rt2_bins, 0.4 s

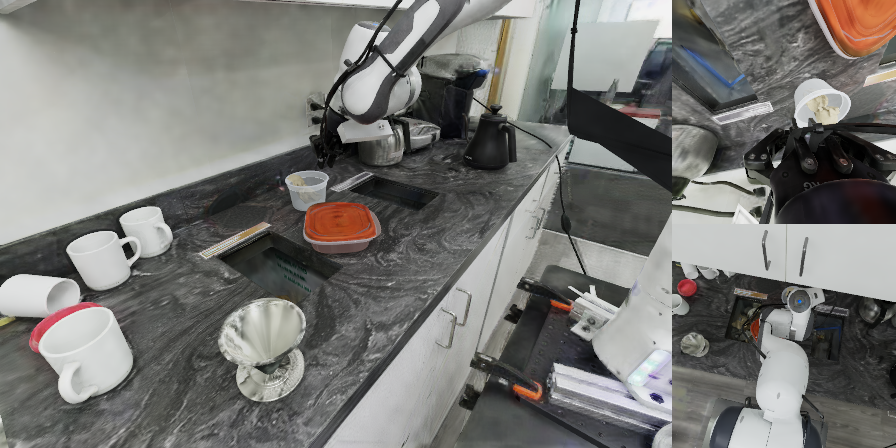R 712 -26 113, 45 -1 -89, 24 96 11, 26. Camera 134 575 402, 59 -64 -50, -75 -66 -4

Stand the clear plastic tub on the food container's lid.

0 141 124 120 128 128 128 180
